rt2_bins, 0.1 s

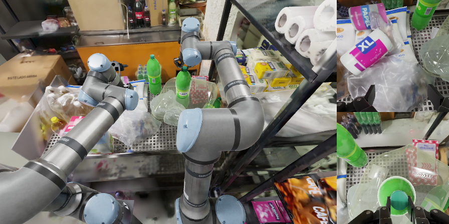R 714 -102 365, 34 1 -94, 3 -100 0, 30. L 544 250 323, 42 0 -91, 0 -100 0, 87. Camera -120 -25 940, 65 2 -76, 1 -100 -2

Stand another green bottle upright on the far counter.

0 127 133 129 128 128 127 254 128 128 128 128 128 128 0
